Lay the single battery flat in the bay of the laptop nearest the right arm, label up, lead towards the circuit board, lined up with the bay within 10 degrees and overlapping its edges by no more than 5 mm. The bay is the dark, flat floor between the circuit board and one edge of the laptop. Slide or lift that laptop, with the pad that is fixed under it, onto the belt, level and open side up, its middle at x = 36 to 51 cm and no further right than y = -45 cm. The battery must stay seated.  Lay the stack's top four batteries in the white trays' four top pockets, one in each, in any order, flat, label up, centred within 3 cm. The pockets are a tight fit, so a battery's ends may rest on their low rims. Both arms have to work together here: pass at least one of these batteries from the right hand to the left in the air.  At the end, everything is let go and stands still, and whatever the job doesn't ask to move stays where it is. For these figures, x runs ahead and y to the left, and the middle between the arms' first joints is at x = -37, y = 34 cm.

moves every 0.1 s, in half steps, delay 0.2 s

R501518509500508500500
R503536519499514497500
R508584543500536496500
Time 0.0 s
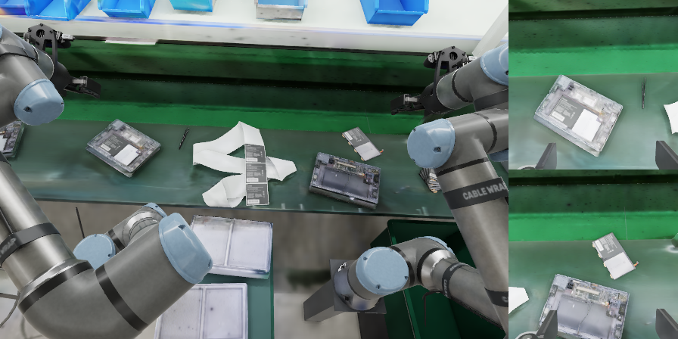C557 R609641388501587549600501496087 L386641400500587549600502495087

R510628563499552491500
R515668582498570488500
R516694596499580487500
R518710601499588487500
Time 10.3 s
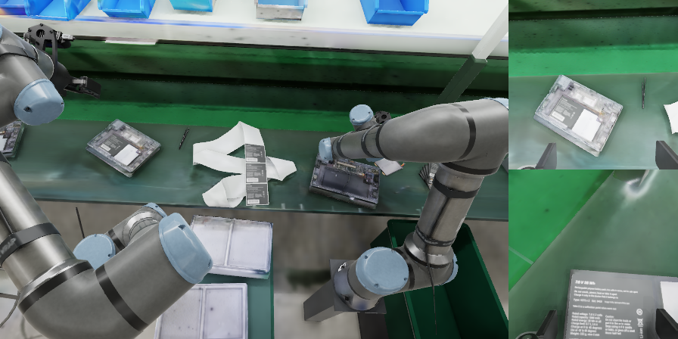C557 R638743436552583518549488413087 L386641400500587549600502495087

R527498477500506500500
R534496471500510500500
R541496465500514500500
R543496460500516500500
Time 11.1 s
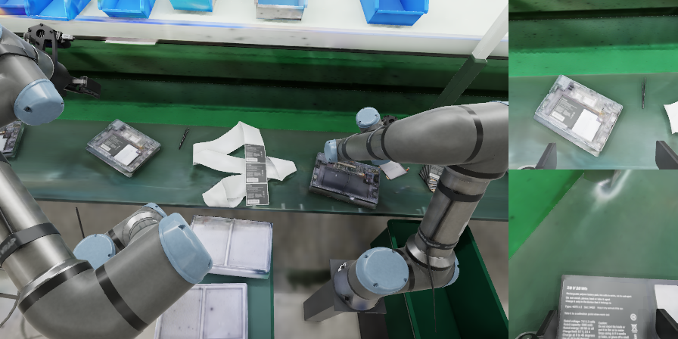C557 R645744429554583513541488410087 L386641400500587549600502495087

R542496448500518500500
R540496445500518500500
R537496444500518500500
R535496443500518500500
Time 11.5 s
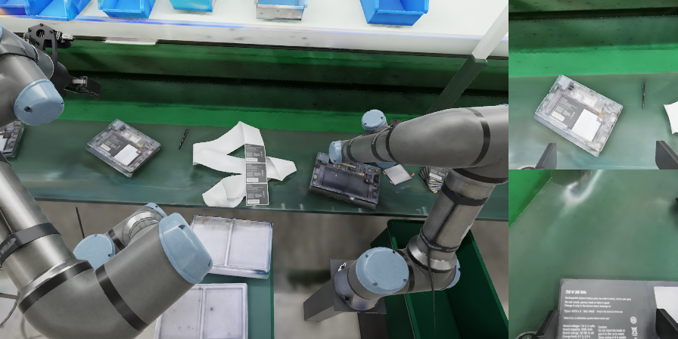C557 R650744423554583509535488407087 L386641400500587549600502495087

R532496440500518500500
R528496444500516500500
R524496447500514500500
R516498461500508500500
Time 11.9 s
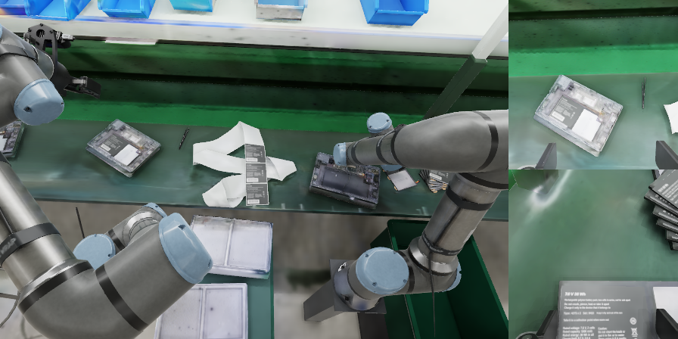C557 R654743416555583505528488405087 L386641400500587549600502495087

R511498474
R506498485
R506498492
R504496495
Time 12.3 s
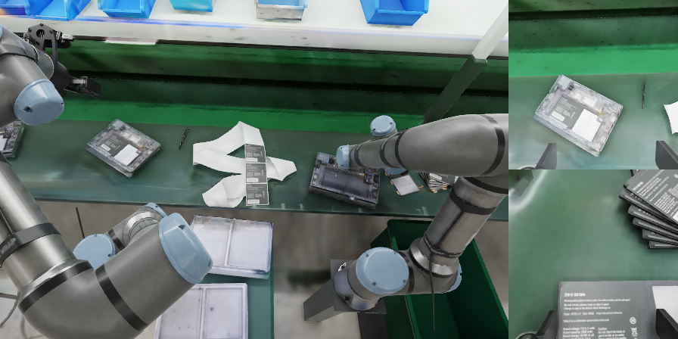C557 R656743412555583503524487404087 L386641400500587549600502495087

R503498497
hold
hold
hold
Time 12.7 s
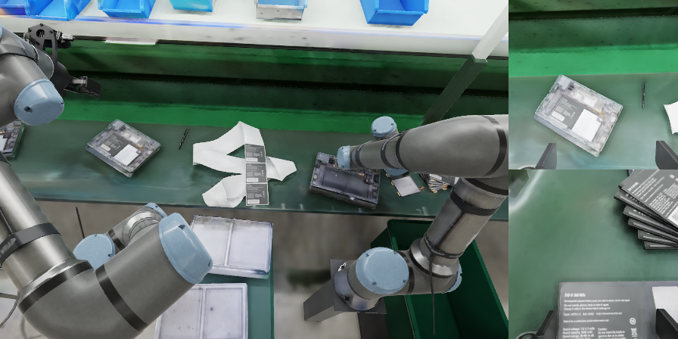C557 R656743411555583503524488404087 L386641400500587549600502495087

hold
R503500503501492498500
R505500504501482498500
R506500500501484498500
R507500494500488500500
R511500485
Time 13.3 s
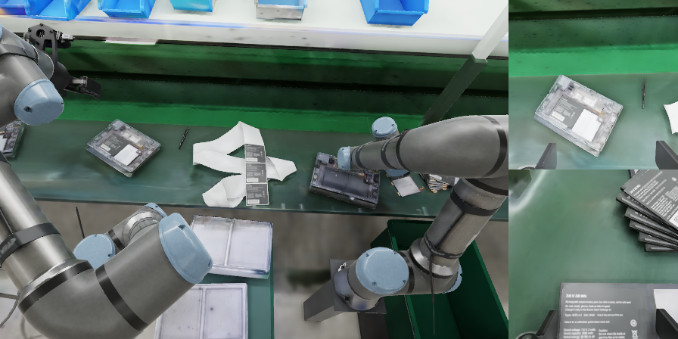C557 R657743412555583506528488405087 L386641400500587549600502495087

R513500475500500500500
R516500461500504500500
R519502449500508500500
R523502440500508500500
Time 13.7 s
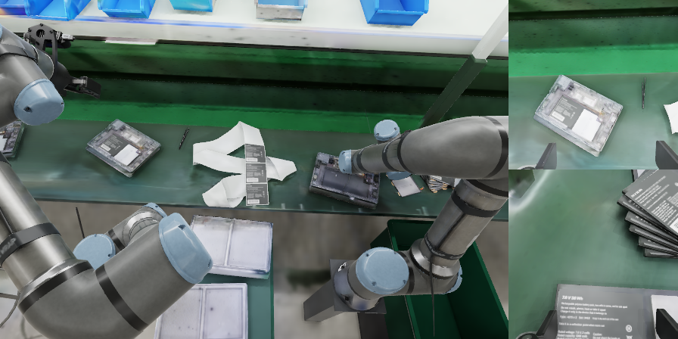C557 R658743410555583507530488405087 L386641400500587549600502495087

R523502436500510500500
R524502432498510499500
R523500431498510499500
R521500431498510499500
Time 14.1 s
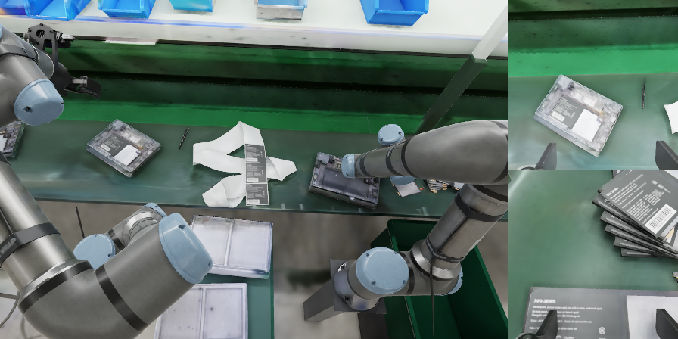C557 R661743403555583505527488404087 L386641400500587549600502495087

R520500428500510500500
R517502429500508500500
R517502429500508500500
R516502431500508500500
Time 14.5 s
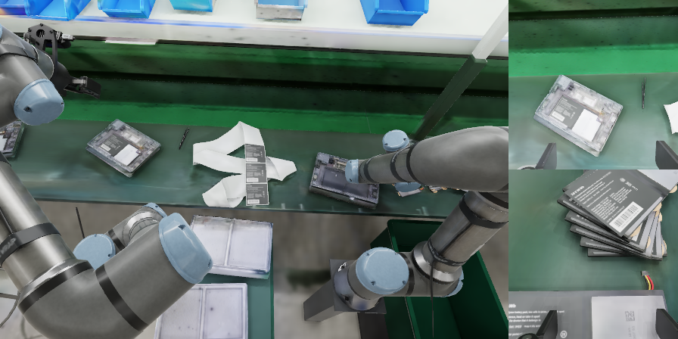C557 R663743394556583502523487404087 L386641400500587549600502495087

R515500428500508500500
R513500434500506500500
R511500437500506500500
R508500456
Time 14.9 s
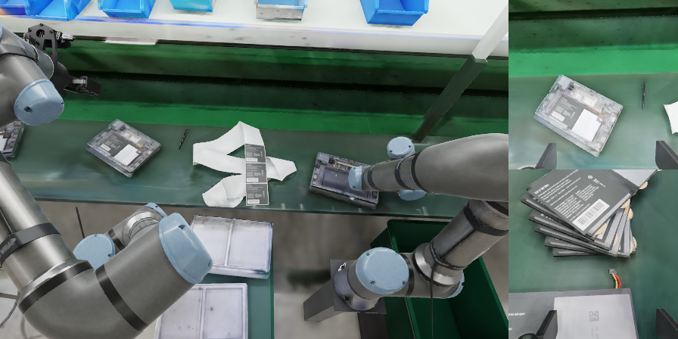C557 R665743386556583501520487403087 L386641400500587549600502495087

R505500472
R501478481503502503500
R500456485507500505500
R500450470523496518490
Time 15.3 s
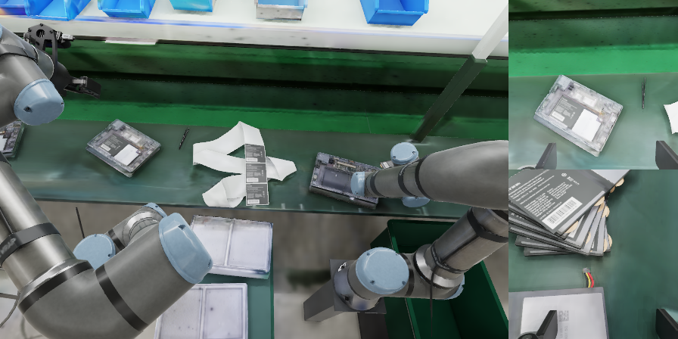C557 R666743381556583500519488403087 L386641400500587549600502495087

R498448454539492532490
R497458436557488546479
R498468423570484556479
R496472416579482559475
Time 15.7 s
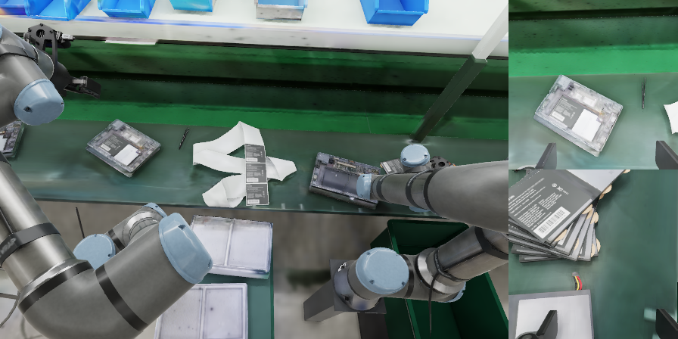C557 R666737376548587510520500402080 L386641400500587549600502495087

R496474412585480562478
R495470409586480563475
R497470405588480563478
R497474405585482560476
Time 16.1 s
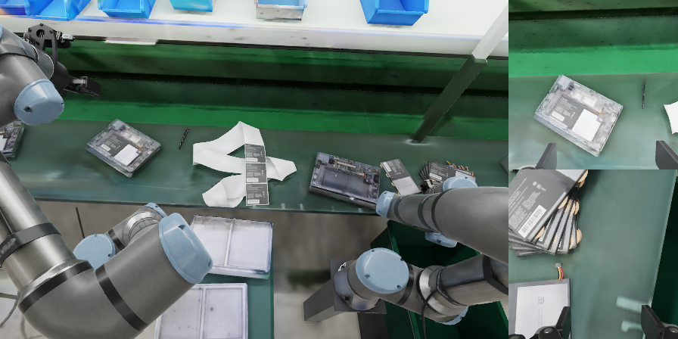C557 R666735365522589541521536409059 L386641400500587549600502495087

R499478404581484556479
R502492414565490542486
R504506424550494532490
R503514441533496520500
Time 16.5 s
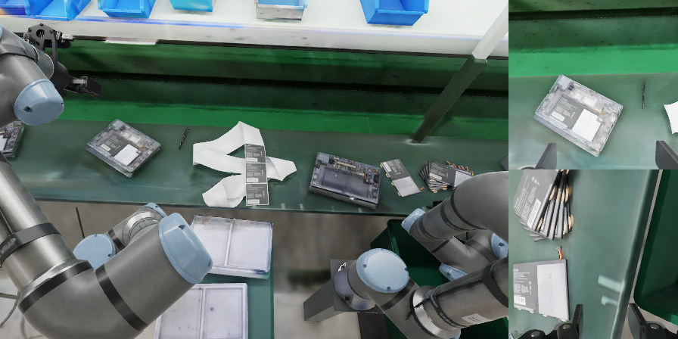C557 R665733355499575566515565426041 L386641400500587549600502495087

R503518456519498510500
R503516473510500507500
R502510486
R502506494
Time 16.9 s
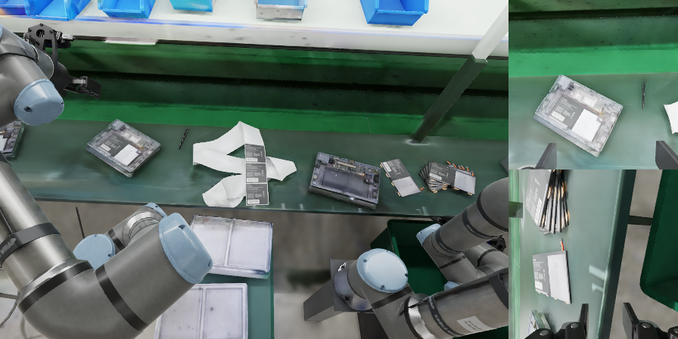C557 R665734347490563577509578438034 L386641400500587549600502495087

R501504498
hold
hold
hold
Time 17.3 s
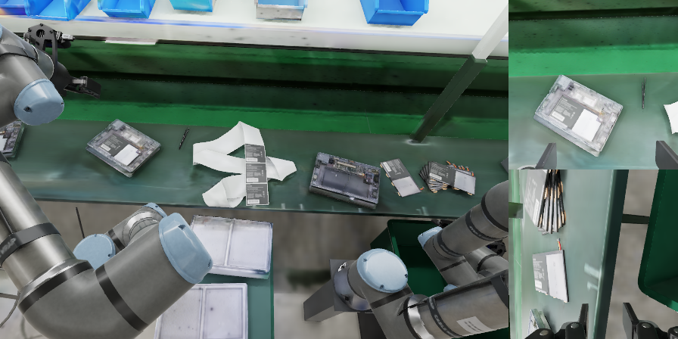C557 R666735345490562578508579439034 L386641400500587549600502495087

hold
hold
hold
hold
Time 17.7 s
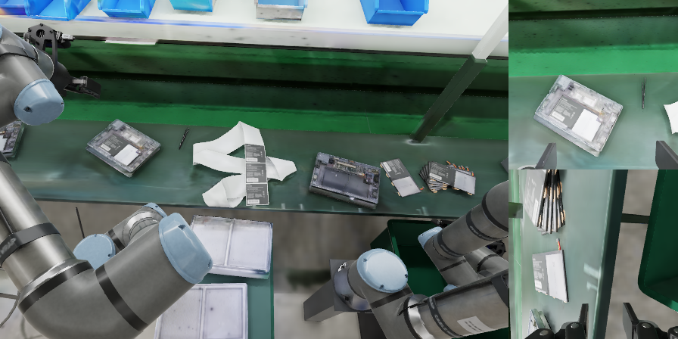C557 R666735346489562578508579439034 L386641400500587549600502495087

hold
R498490510499498497500
R496480520
R491472557487500486507
R487466592473502476507
R481476637453504456519
R479488673438506441519
R478496697427508430526
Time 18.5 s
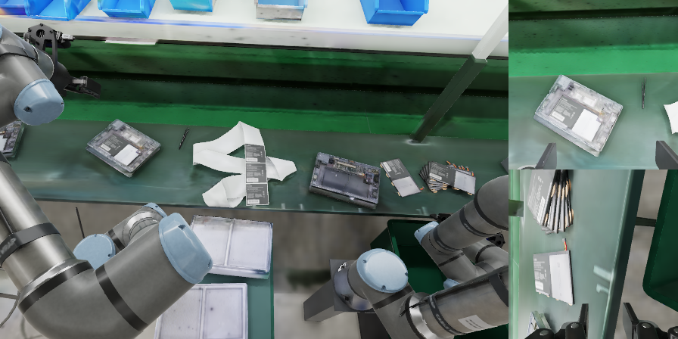C557 R664733353493569572514573433039 L386641400500587549600502495087

R478498712424508422524
R477500718421508419528
R476496726418506416524
R472502716423504420525
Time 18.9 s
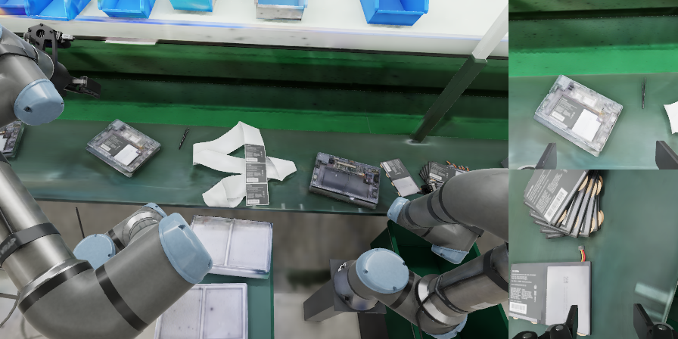C557 R662735376515587546527541413062 L386641400500587549600502495087

R471506703430502425522
R471518666447502441514
R476528633460500455510
R483528593475500472500
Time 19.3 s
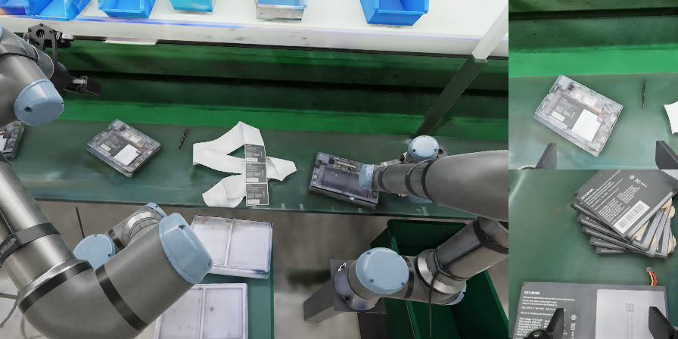C557 R660736402544588517533502405083 L386641400500587549600502495087

R488528560485500483500
R494520534493500491500
R497514518
R499508508
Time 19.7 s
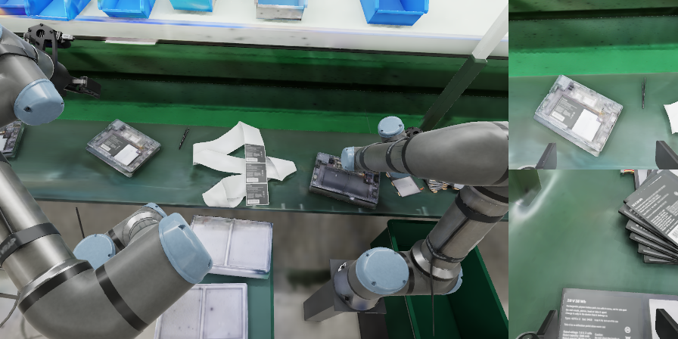C557 R657740412554584508532488406087 L386641400500587549600502495087

R500504504
hold
hold
hold
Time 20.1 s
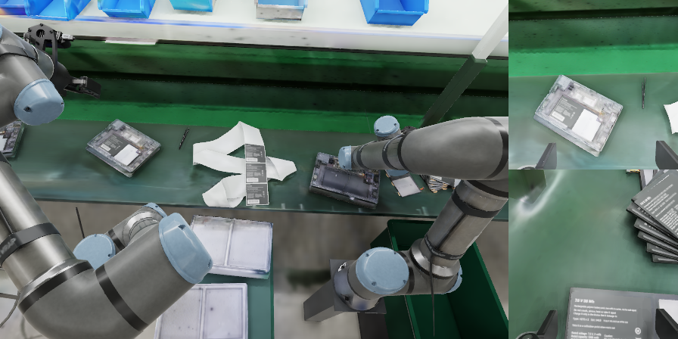C557 R657741413555583508532487406087 L386641400500587549600502495087

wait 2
R498508499
R496518498
R497520497
R498518495
R501514492
R502508490
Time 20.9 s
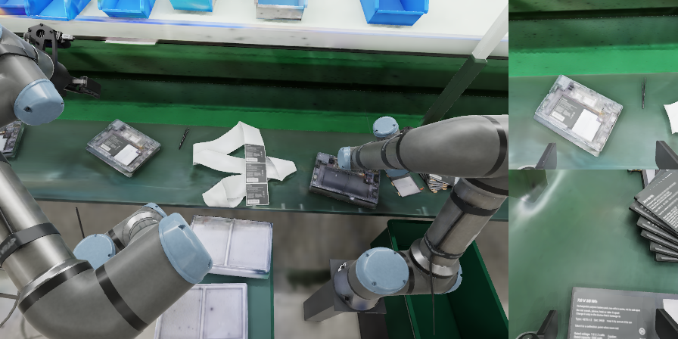C557 R657742414555583508532488406087 L386641400500587549600502495087

R507504483
R509504480499502502500
R512502471
R514500467499504502500
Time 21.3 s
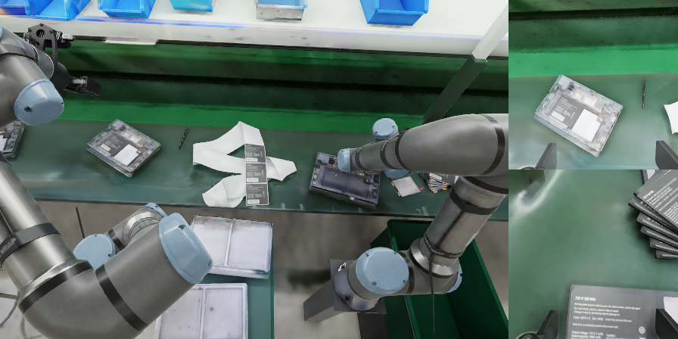C557 R657743413555583508532488406087 L386641400500587549600502495087

R516500457499506502500
R517500449500508500500
R520500443500508500500
R519500441500510500500
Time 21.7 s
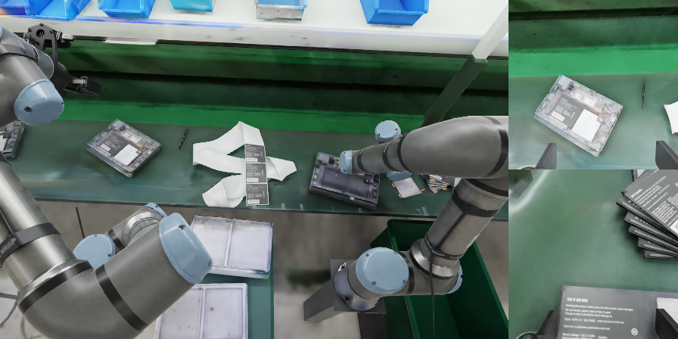C557 R659743409555583507530488405087 L386641400500587549600502495087

R519498439500510500500
R520498437500508500500
R518498436500508500500
R518500436500508500500
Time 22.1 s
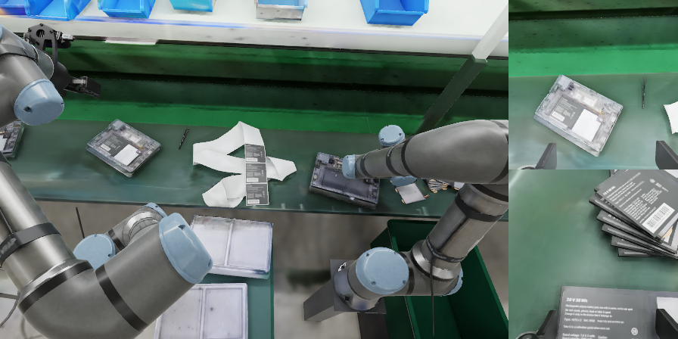C557 R661743402555583505526488404087 L386641400500587549600502495087

R516500435500508500500
R516500435500508500500
R516500435500508500500
R514498436500508500500
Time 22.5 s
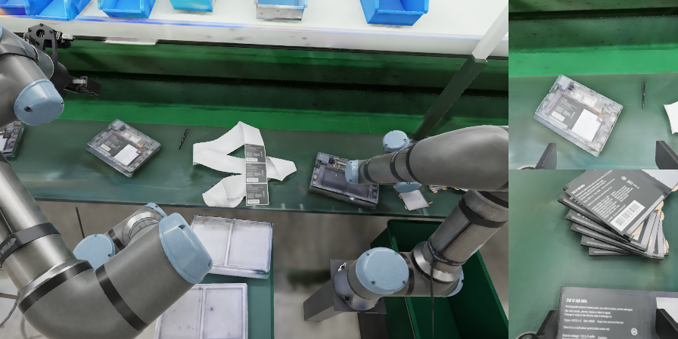C557 R663743395555583503523488404087 L386641400500587549600502495087

R514500436498506499500
R512498436500506500500
R510500439
R511500444500506500500
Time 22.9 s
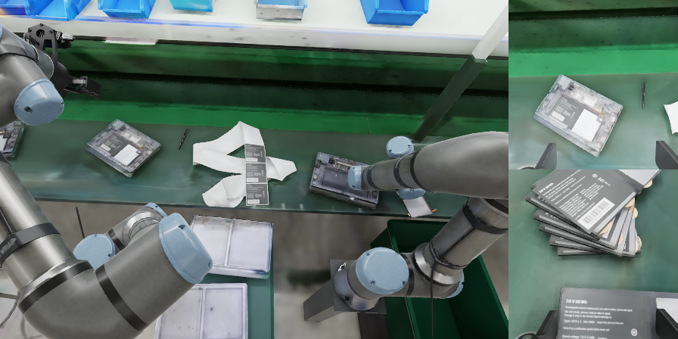C557 R665743387556583501521488403087 L386641400500587549600502495087

R507498457
R505498472
R503472482
R502448490
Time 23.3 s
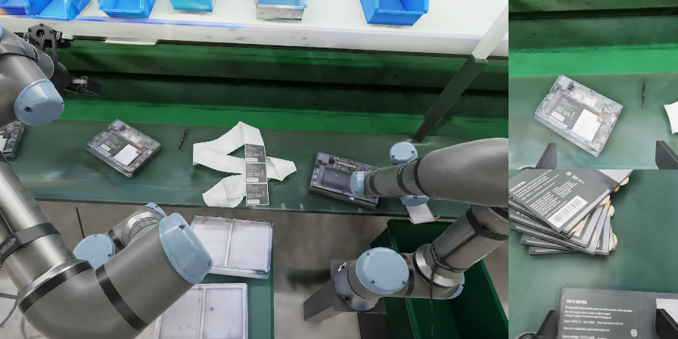C557 R666743382556583500519488402087 L386641400500587549600502495087

R501450492
R502458496
R501474498
R501486498
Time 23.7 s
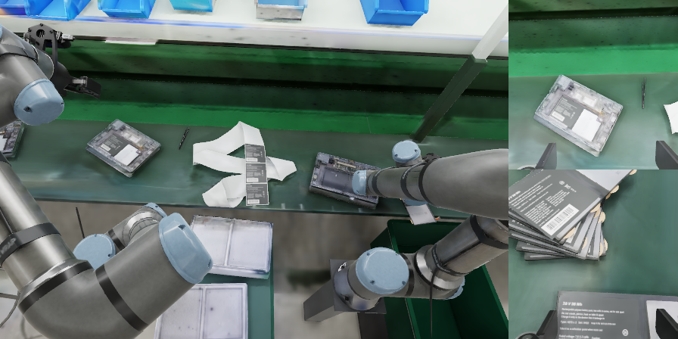C557 R666738381556583500518488402087 L386641400500587549600502495087

R501492498
R501496498
hold
hold
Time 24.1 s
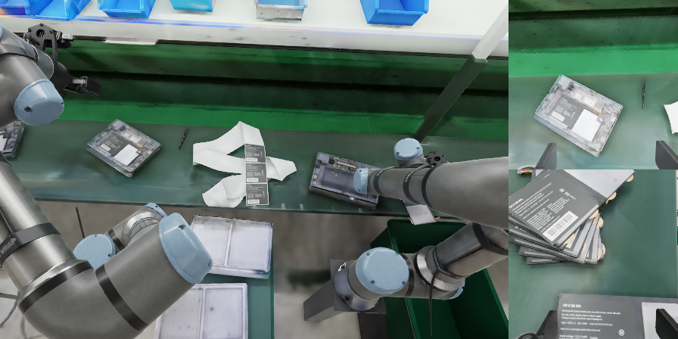C557 R666737380556583500518488402087 L386641400500587549600502495087

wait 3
R499500493506498507500
R499498487512496512500
R499496467528492525488
R498492449545488537488
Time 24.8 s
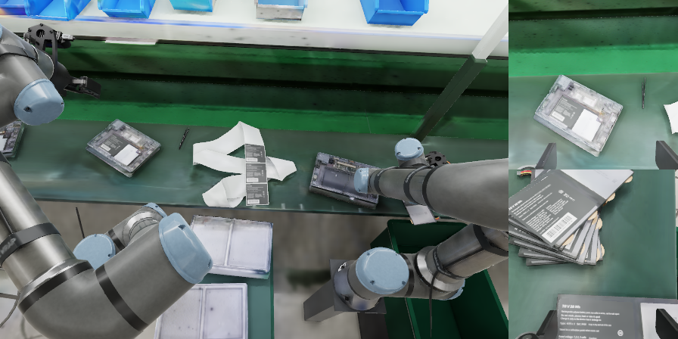C557 R666736380555584501518489402087 L386641400500587549600502495087

R498488434560486547477
R498482423572484556477
R496478416579482559475
R496472412583480561479
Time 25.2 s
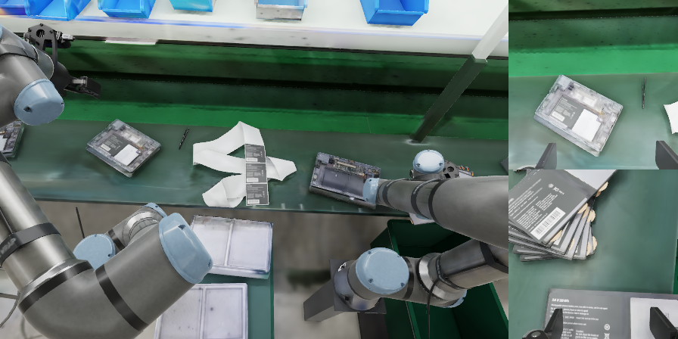C557 R666736375542589516522507403077 L386641400500587549600502495087

R497468410585480562476
R497468410586480563479
R497474410580482558477
R499480410575484553481
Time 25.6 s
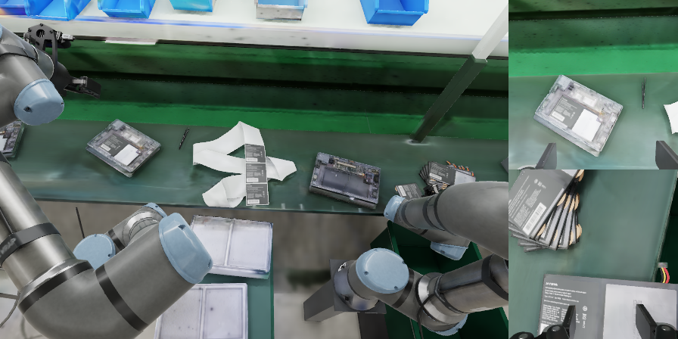C557 R666734363512585551521548415054 L386641400500587549600502495087

R502494418559490540488
R501510426544494529491
R503518442527498518500
R501522457516498509500
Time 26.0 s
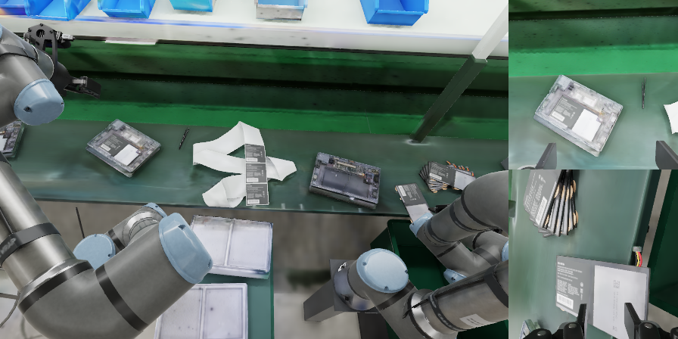C557 R665733353491568573513574433034 L386641400500587549600502495087

R500518474508500506500
R500512485
R499508493
R499504497
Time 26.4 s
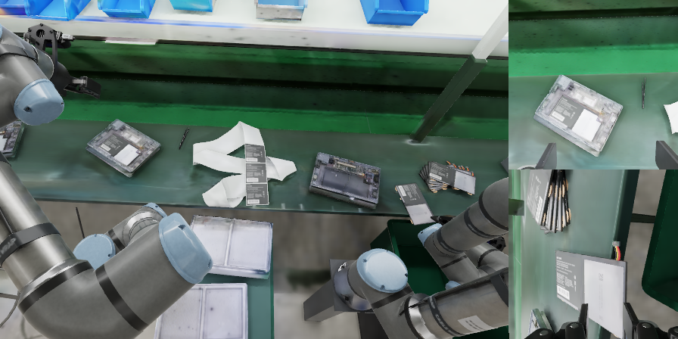C557 R666735348488562577510578438035 L386641400500587549600502495087

hold
hold
hold
hold
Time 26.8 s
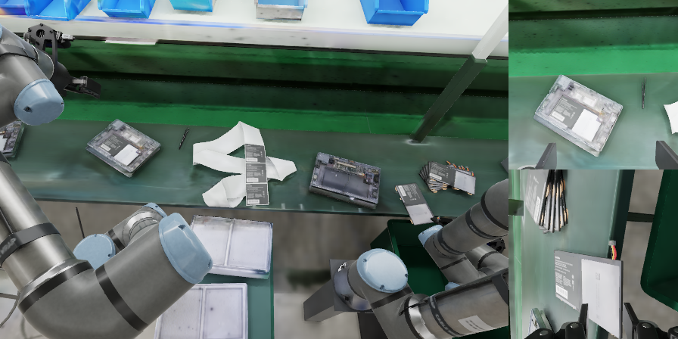C557 R666736347488562578509579439035 L386641400500587549600502495087

hold
R499510502 L514504497497498497500
R500520504 L530508495495494491500
R500536506 L573520487488486482493
R498550510 L608532481481480473493
R497548523 L643542476476472464487
R494542534 L665548470472468458487
R493530543 L679552467469466454485
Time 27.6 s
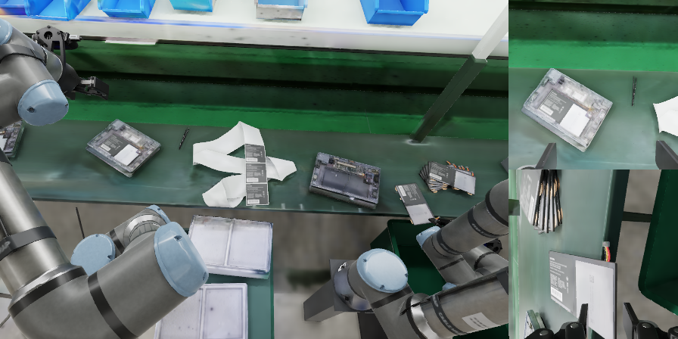C557 R666740348488562578509579439035 L395644399505589545600494501083

R491520546 L686556466467464454488
R493512536 L689556463466464451486
R495506526 L691556464466464451489
R498504514500500500465 L694556463466464451486
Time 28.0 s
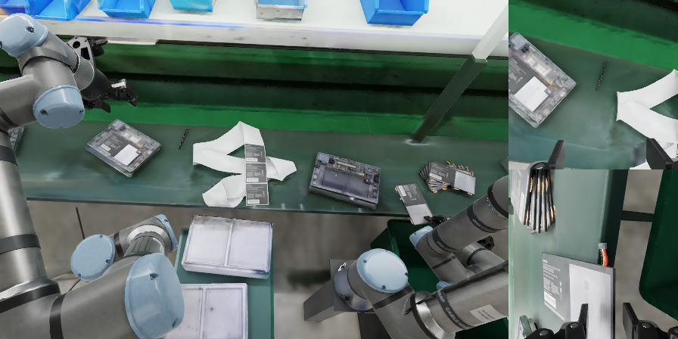C557 R665743353488562578509579439035 L417650395517592535595476517071

R499502508500500500465 L694556463466464451489
R500484504500500500465 L693556464466464451486
R498468504 L693556464466464451488
R499442508500500500476 L693556464465464450486
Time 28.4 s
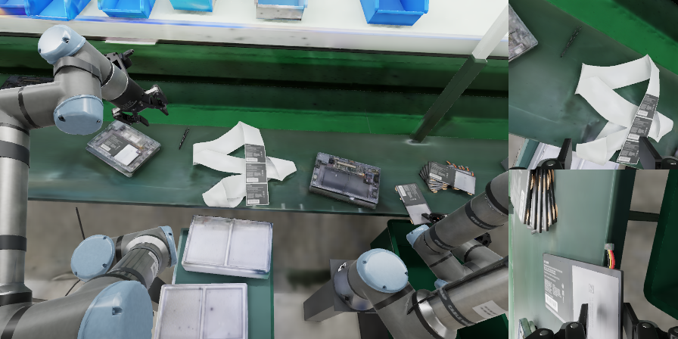C557 R664744355488562578509579439024 L440656391531591527585461536059

R496420514500500500483 L696556463465464450489
R494402524500500500483 L696556463465464450486
R492390534500500500485 L696554463466464451488
R491384546498500499486 L693554464466464451486
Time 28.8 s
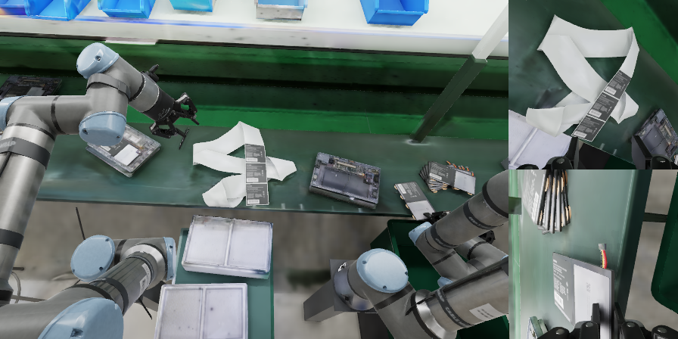C557 R665736356488562578509579439013 L463663387546586520568451554048

R491382557498500499488 L691554464467466454488
R492374551500500500490 L686556466472470458488
R494366541500500500492 L681558468474474463490
R474376537500496500494 L675560472479480472494
